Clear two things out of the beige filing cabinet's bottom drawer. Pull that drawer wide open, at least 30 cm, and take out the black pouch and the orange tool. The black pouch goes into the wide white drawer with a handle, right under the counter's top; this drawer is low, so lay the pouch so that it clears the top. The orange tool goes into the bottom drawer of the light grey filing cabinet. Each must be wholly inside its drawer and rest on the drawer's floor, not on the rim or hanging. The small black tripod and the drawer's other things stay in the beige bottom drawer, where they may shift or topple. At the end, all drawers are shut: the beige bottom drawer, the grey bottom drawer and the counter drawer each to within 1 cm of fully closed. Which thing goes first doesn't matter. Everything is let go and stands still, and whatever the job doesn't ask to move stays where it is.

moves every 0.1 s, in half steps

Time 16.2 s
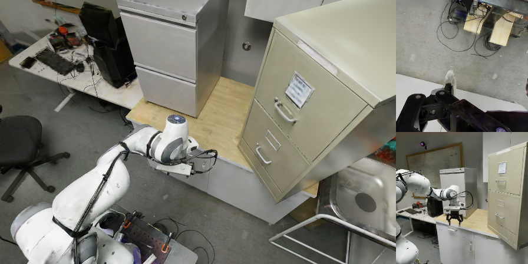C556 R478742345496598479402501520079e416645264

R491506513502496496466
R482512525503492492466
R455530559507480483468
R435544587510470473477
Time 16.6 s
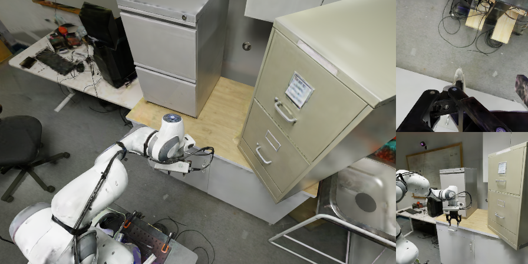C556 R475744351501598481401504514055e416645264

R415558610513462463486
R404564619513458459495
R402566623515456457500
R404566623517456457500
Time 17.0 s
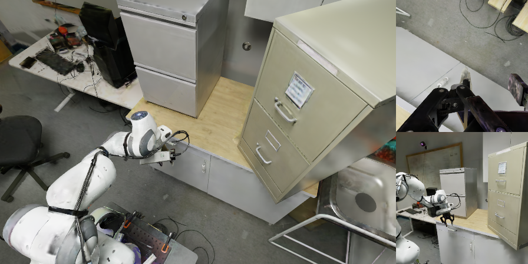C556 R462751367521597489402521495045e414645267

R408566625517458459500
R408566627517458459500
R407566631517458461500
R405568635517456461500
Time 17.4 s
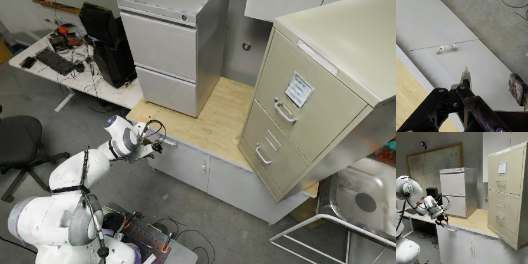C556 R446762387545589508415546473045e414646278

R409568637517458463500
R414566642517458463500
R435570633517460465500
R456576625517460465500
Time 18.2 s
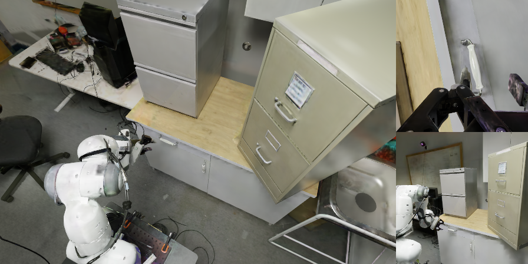C556 R434784416563564545456577453045e418657309

R539576565515468469500
R535568559514472473500
R524548550512478479500
R515530541511484485500
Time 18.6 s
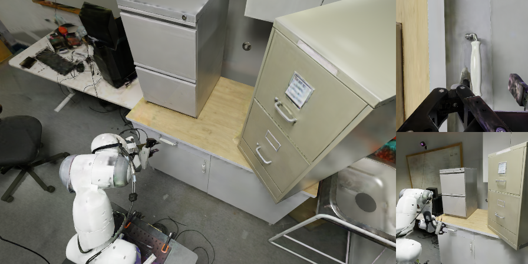C556 R440795422563553557474583451045e420664318

R506512531509492491500
R500498524509496493500
R499492518506498494500
R497490514506498496500
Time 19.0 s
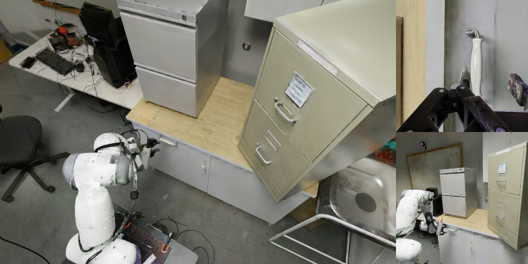C556 R441796424562551559477584451045e420666321

R499492512506498498500
R501494510506500498500
R501494508
R500498506
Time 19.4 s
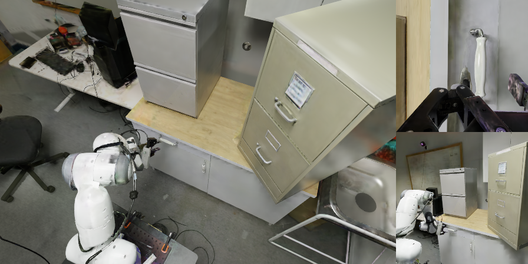C556 R441795425563550560478585453045e419666321

hold
hold
hold
hold
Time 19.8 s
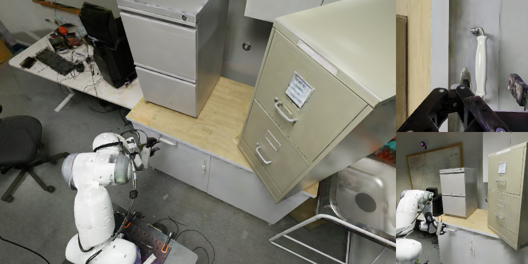C556 R441795426563549560478586454045e419667321

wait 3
R504502504
R507506509
R518516520
R530526530
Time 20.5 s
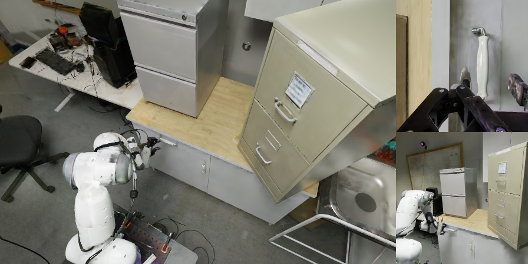C556 R442796427563548561478586454045e419668322

R537536539498498500500
R541542545
R535542543
R531538539
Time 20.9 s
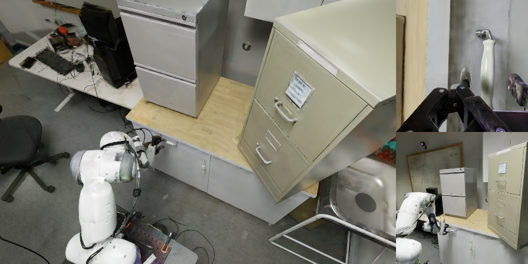C556 R448800432564547561480587454045e421672327

R520530530498498506500
R514524521498498506500
R507516513498498506500
R504510506498498506500
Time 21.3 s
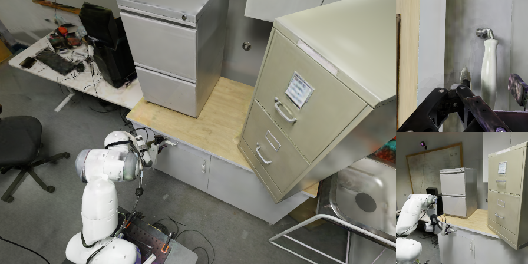C556 R450803436564547561480587454045e422676329

R500508502498498506500
R500506500498498506500
R500506498498498506460
R500506498498500506460
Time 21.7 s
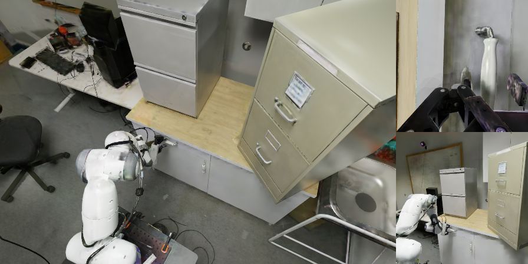C556 R450803436563547562480587454043e423676330

R500504498498500504460
R500500498498500502466
R496498498498500502475
R496498498498500500484
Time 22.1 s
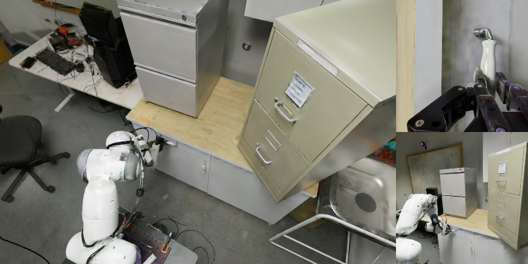C556 R450804436562549561478586454012e423676329

R489498485498500500488
R482498470496500502488
R467498435492500503488
R450500398488500505490
R431500360481500507490
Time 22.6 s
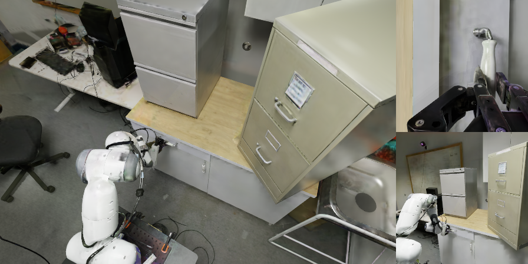C556 R449804433562550561477585453012e423674328

R419500331479500508490
R413500314477498508490
R409500308475498508490
R409500308475498508490
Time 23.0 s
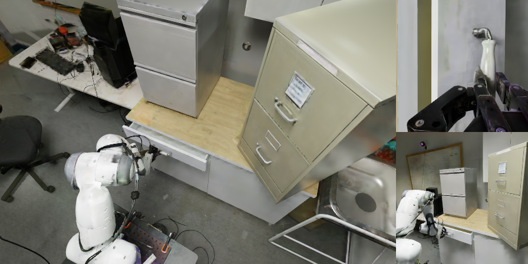C556 R440804414560557556474580447012e421666320

R409498310475498508490
R411498312477498508490
R413498314477498508490
R418498325477498506490
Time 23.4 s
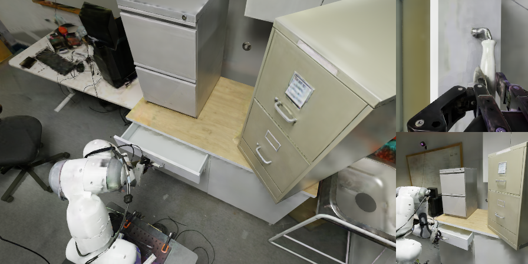C556 R431804393558564551471575440012e417658311

R423498335479498506490
R436498366484498505490
R450498394486496505490
R464498427490496503490
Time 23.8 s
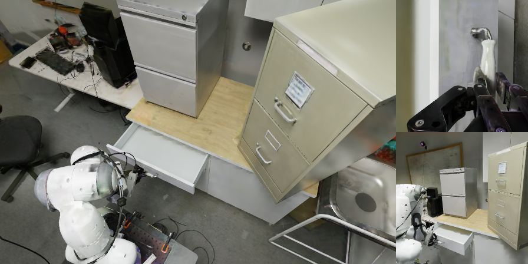C556 R424804379556568547469570436012e413654304

R474496448492498501490
R481496462494498500490
R485496467494498500490
R484496469
R484496469
R484496469
R484496469
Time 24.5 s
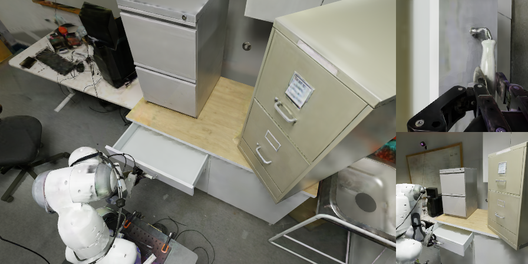C556 R423804377556568547469570435012e413654302

R486498473494498500518
R488498477494498500518
R493498485494498500518
R504496498496498498511
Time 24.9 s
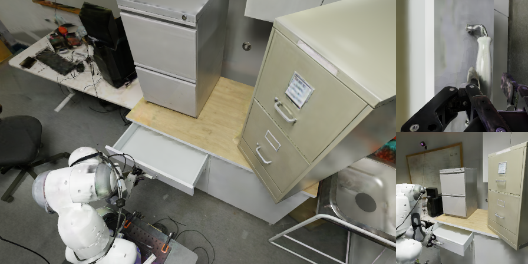C556 R421805376554570547468569435029e413653302

R495476490
R484458479
R472432472498500496540
R465406463500498494540
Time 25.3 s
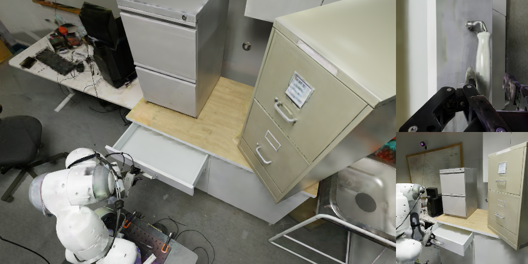C556 R419803376553571546467567434032e412653300

R470372470505496492540
R484346477509494491538
R495326486513494491530
R503316490515494491521
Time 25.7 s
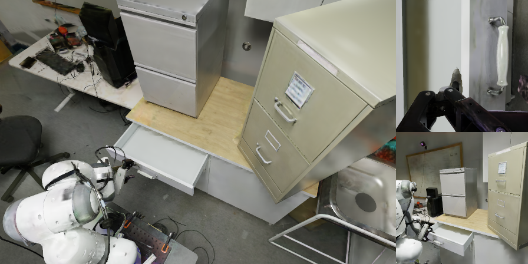C556 R414783377553569549469570436070e409647279

R506318494515492491513
R510326499517492491505
R519344514517492493500
R524362530515492493500
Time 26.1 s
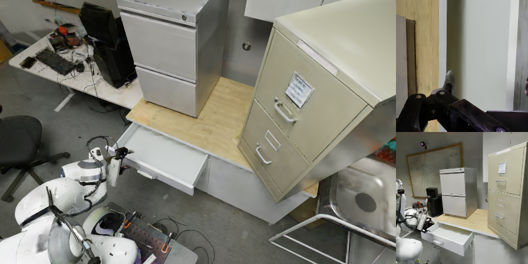C556 R414758382553562558474577442079e407646257

R534386555514492495500
R540402579514492495500
R546414606514492495500
R552422623515492493500
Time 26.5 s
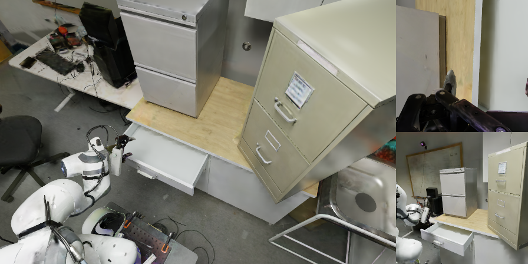C556 R419741393551554567478583449079e408647253

R552430633514492495500
R549434640516492497500
R547438644518492499500
R544436646518492499500
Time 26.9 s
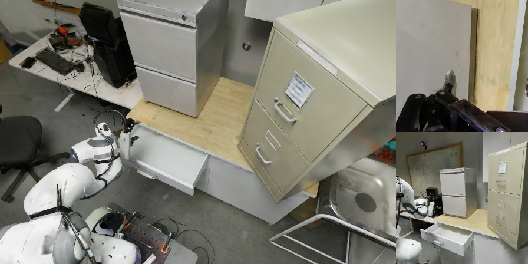C556 R427729412549546574483588457079e410645264

R544436646518492499500
R544436648518492499500
R544442650518490499500
R546446654518490499500
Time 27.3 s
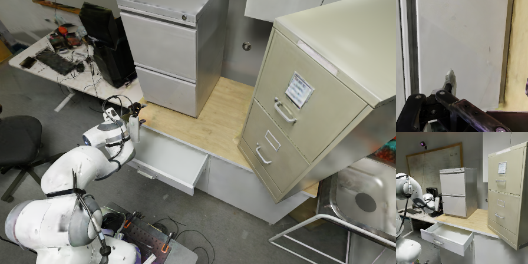C556 R434718431546537580486593465079e414646277

R549460658518488499500
R553472663518488499500
R550486654516488501500
R546496646514488501500
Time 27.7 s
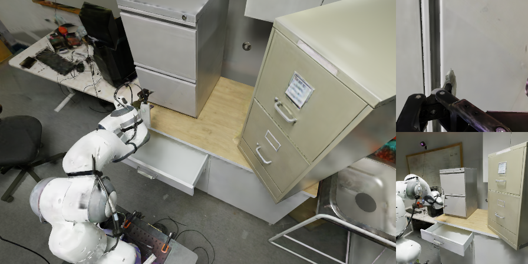C556 R442712451542529586490596472079e419650292

R533500617510490501500
R521500590508492503500
R507498559506494502500
R499494536504496502500
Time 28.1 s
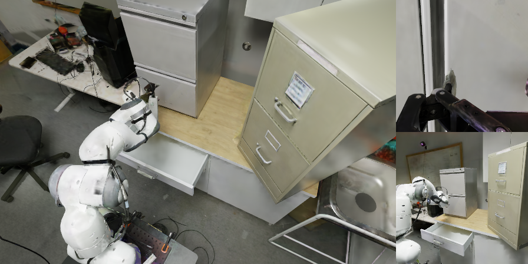C556 R446713463539527588490596475079e422654302

R494494520
R495494512
R495494508
R495496508
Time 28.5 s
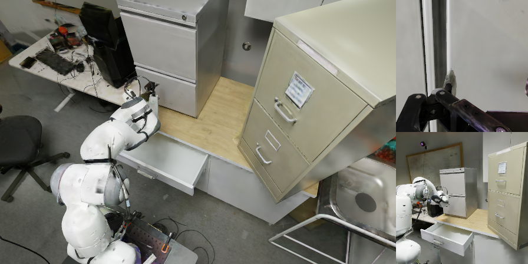C556 R446712464538526589490596475079e423655304

R496498506
R498500506
R496502504
R496500502
